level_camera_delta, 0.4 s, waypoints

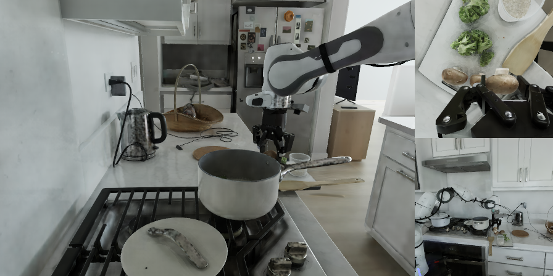R 207 334 830, 0 100 0, 67 0 -75, 59. Camera 429, 1 31 95, 100 -2 0

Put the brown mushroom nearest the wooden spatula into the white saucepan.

R490425471500545501501
